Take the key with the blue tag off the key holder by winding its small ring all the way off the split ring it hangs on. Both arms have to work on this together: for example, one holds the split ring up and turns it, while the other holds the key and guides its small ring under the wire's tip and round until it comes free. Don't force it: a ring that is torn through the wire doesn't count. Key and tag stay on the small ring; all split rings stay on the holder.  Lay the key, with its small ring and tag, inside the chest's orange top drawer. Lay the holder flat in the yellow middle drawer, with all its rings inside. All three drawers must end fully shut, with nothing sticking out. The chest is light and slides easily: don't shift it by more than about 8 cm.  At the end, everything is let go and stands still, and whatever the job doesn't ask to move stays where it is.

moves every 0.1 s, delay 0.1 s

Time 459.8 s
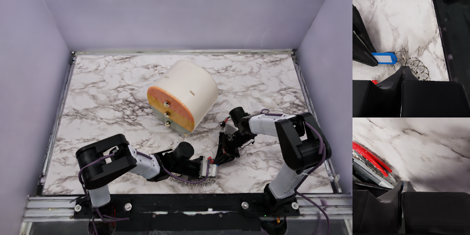C560 R537738330439577481579559484003 L534732318590543492486511402003

R499499499500499505498 L501497500
R499499500501500506498 L501497500
R499498500501500506498 L501497500
R499498501501500505498 L500498500
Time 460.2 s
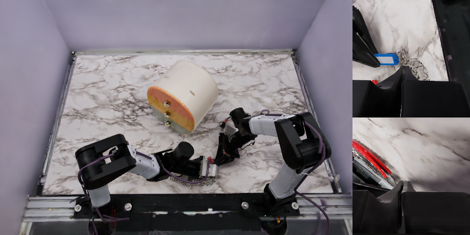C560 R537739330437575481578561485003 L534731318590542492485511402003

R499498502501500504498
R499498502
R500498502
R500499502
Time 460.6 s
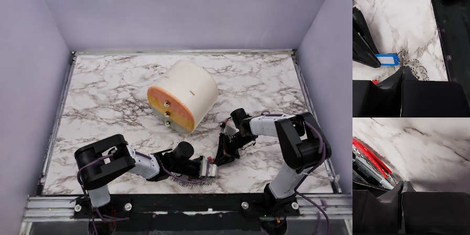C560 R537738330435574481576563485003 L534731318590542491485511402003

hold
hold
hold
hold
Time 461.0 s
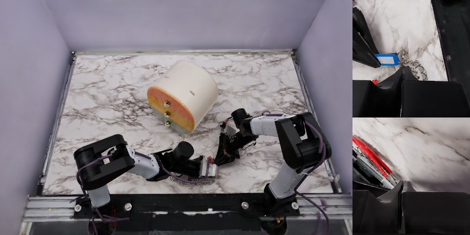C560 R537738330434573481575564485003 L534731318590542491485511402003

R501500501
R502500501
R503500501
R504500500
R505499500
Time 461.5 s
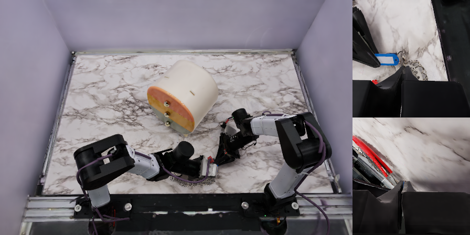C560 R537738330434572481575565484003 L534731318590542492485511402003

R505500499
R506500499
R507500498
R507500498
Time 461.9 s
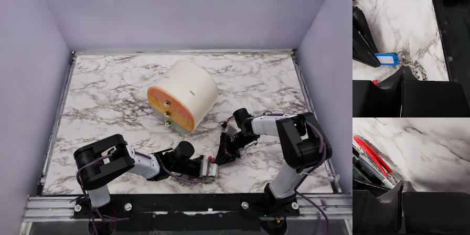C560 R538738330432571482574566484003 L535730318590542492486512402003

R506500497500499497498 L499502499
R505501497500499497498 L498503499
R505501497500499497498 L498503499
R505501497500499497498 L498503498
R505501497500499497498 L498503498
R505501497500499497498 L498503499
R505501497500499497498 L498503499
R504501497500499494498 L499503499500500505500
R504501498499499492498 L499504499501500508500
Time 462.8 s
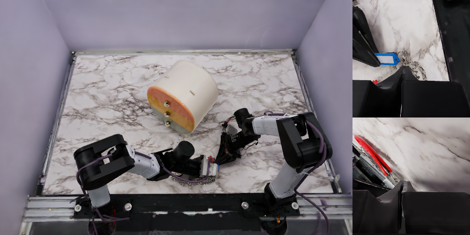C560 R538737331432571482573566484003 L535730318590542492486512402003

R502501499498499487498 L499506499502499515500
R500501499498499483498 L498507499503498520500
R500500502498499482498 L497508500503497520500
R498498504498500484498 L496507502503497518500
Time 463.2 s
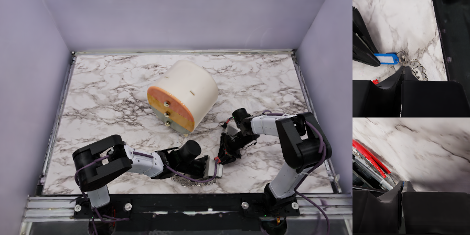C560 R538739330438576480579560484003 L536731317585553492484511402003

R499496505498502486498 L495506503504497516500
R499495503498502487498 L496505503504497515500
R500495501497502485498 L496506502504497518500
R500493501496502482498 L496507502504497521500
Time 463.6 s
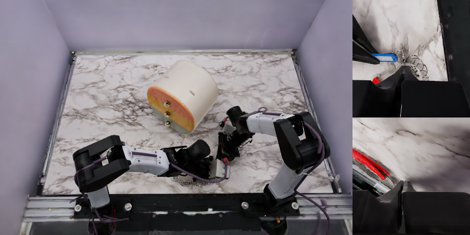C560 R538739330447582479585551485003 L536731318577564495485511402003

R500492501496502480498 L496509502505497524500
R500493501496502479498 L496513502505497526500
R500494499496503482498 L495514501504497523500
R499494499496504485498 L493514501504497520500
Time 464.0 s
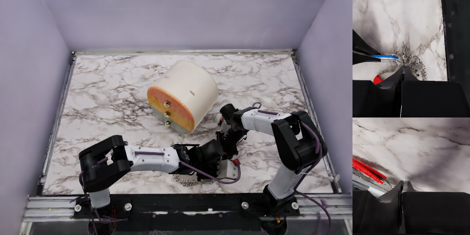C560 R539738331462589477592536486003 L537731318564577499485511402003

R498493499497504490498 L492513502503498515500
R498493499497504493498 L492513502502499511500
R498493499498503495498 L492513502502499508500
R497493499498503496498 L492513502502499507500
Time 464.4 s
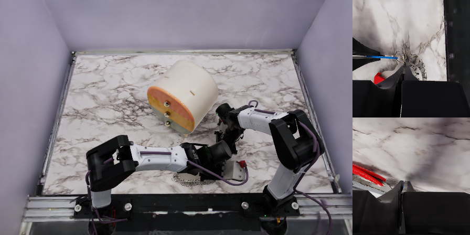C560 R539738331468592476595529485003 L538731318557582501484512402003

R497493499498502497498 L493512502502499507500
R497493498498502497498 L494512502502499506500
R498495497498501498498 L495511502501499506500
R498497497 L495509501501499504500
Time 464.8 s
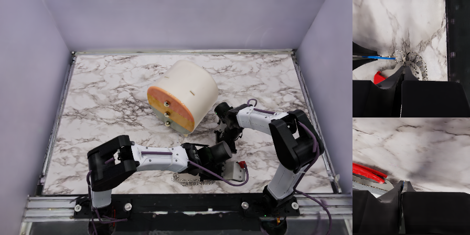C560 R539737331471593477595525484003 L537732318554584502485512402003

R498497497 L496507501500499503500
R499498497 L496504500
R499498498 L496504500
R499499498 L497503500
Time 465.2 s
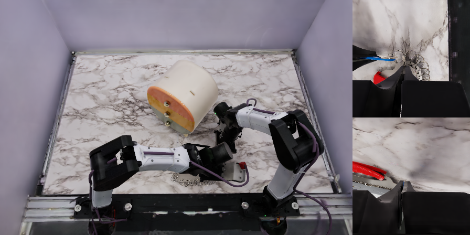C560 R539737331473593476596524483003 L537733318553585503485513402003

R499499499 L497503500
R499499499 L497503500
R498499499 L497503500
R498499499 L498503500
L498502500
L498502500
L498502500
L498501500
L498501500
L498501500
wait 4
R500500499
R500501498
R500501498
R500501497
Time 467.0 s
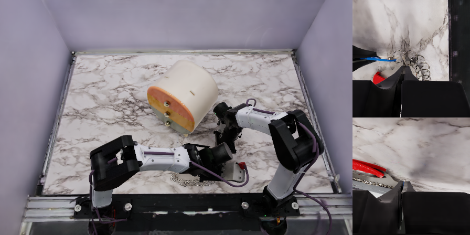C560 R538737330472593475595524483003 L536734318552586503485512402003

R501502497
R501502497
R502502498
R502502498
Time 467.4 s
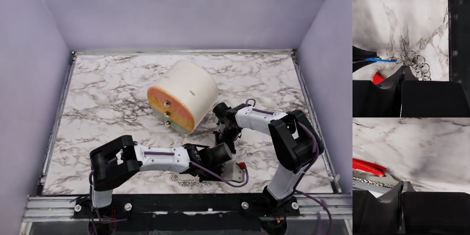C560 R538737330472593475595525483003 L536734318552586503485512402003

R502502498
R502502498
R502502498
R502502498
R502501498
R502500498 L502499500
R502500498 L502498501
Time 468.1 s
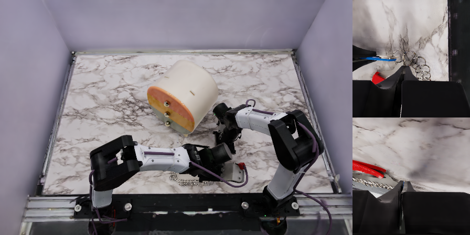C560 R538737330471593476595525483003 L536734318551586502485512402003

R502499498 L502498501
R502499498 L502498501
R502499498 L502498501
L502498501
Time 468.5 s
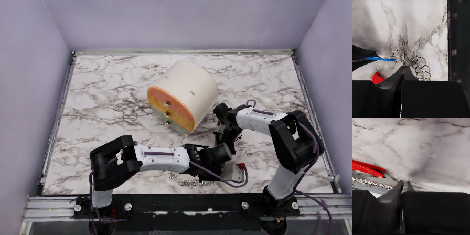C560 R538737330471593476595525483003 L536734318551586502484512402003

L502498501
L502498502
L502498502
L502498501
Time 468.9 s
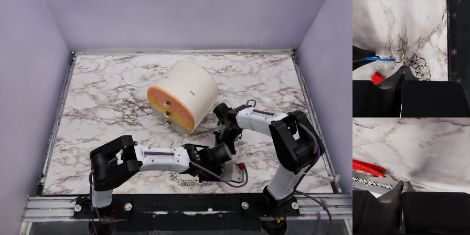C560 R538737330471593476595525483003 L535734318551586502484511402003

L502498501
L502498501
L502498502
L502498501
L502498501
L502499501
L502499501
R501502500 L502499501
R500502500 L502499501
R500503500 L502499501
R500504500 L502499501
R500505500 L502499501
R500505500 L502498501
R500505500 L502499501
R500505500 L502499501
R500505500 L502499501
R500505500 L502499501
R500504501 L502499501
R500504500 L502499501
R500503500 L502499501
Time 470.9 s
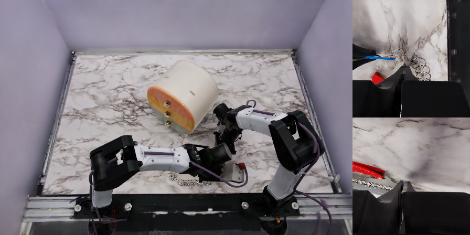C560 R538738330471593477595525483003 L536734318551586502484511402003

L502499501
L502499501
L502499501
L502499501
L501499501
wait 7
R500499500
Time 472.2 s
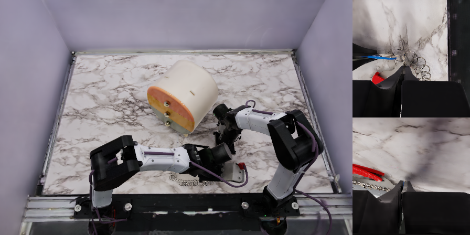C560 R538739330472593477595525483003 L536734318551586502485512402003

R500499501
hold
R500499502
R499498502
R499498502
R499497502
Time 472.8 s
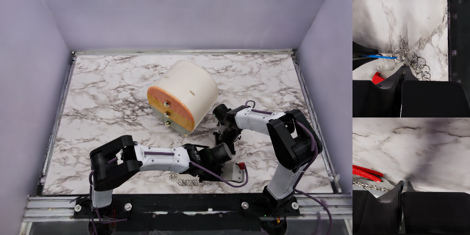C560 R538739330472593476595524483003 L536734318551586502485512402003

R499497503
R499497503
R498498503
R498498503
R498498504
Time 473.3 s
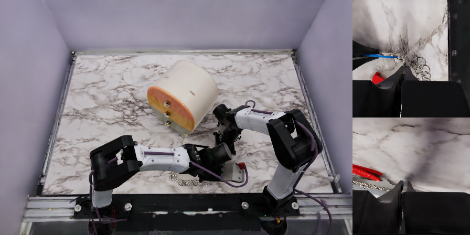C560 R538739330472593475596524483003 L536734318551586502485512402003

R499499503
R499499502
hold
hold
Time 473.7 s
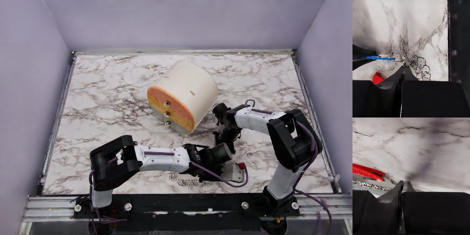C560 R538738331472593476596525484003 L536734318551586502485512402003

hold
L501500500501500503500
L501499500501500507500
L500500500502499513500
L496505498502499520500
L492509497502498524500
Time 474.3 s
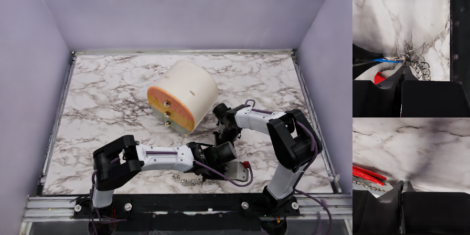C560 R538738331472593476596524484003 L538732319548588504485513402003

L491508497502497526500
R497500501 L489508497502497523500
R497499500 L487507497501497520500
R496499500 L487507497500498514500
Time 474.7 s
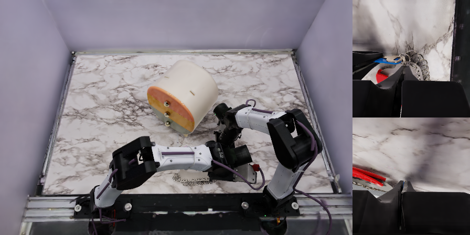C560 R539739331473593476596524484003 L540733319530595508483514402003

R496499500 L486506497500498511500
R497499500 L487506497499498508500
R498499500 L488506496499499507500
L489507496499499506500
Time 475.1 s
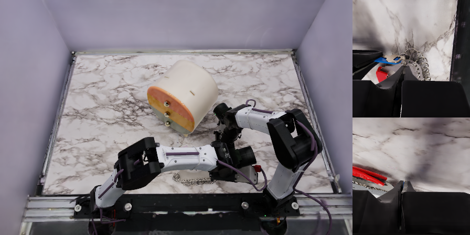C560 R538739331472593476595524482003 L539733319524597509484514402003

L490507497499499505500
L491506497499499505500
L492505498499499504500
L494504498499500503500
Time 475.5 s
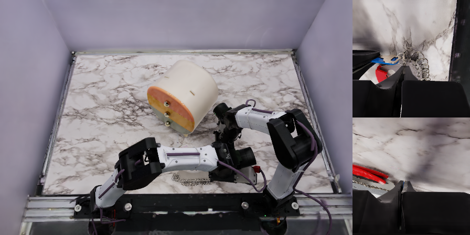C560 R538738331471593476595525482003 L538734319522597509484513402003

L496502499
hold
hold
hold
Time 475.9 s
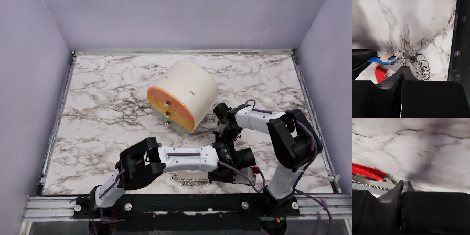C560 R538738331471593476595525482003 L537734318520598509484512402003

hold
hold
hold
hold
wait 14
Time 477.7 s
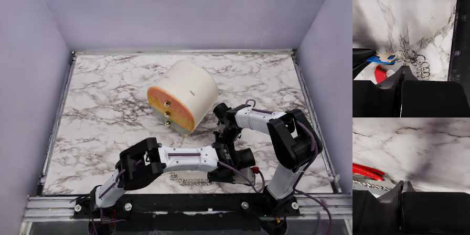C560 R538738331472593476595525483003 L537735318519598509484512402003

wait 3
R501501501
R501500502
R501500502
R501501502
R501501502
R501500502
R501500502
hold
L500498500500500497500
L500498500499500494500
L500497500498501489500
L501497499497502485500
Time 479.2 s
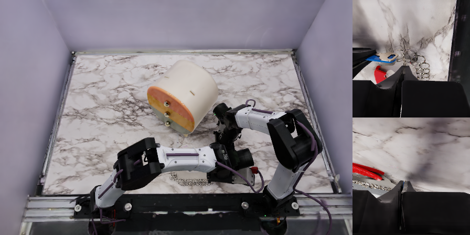C560 R538738331472593476595525484003 L537735318523597509484513402003

L502496497496503482500
L504496497495503480500
L506496497495504479500
R501501502 L506496497495504479500
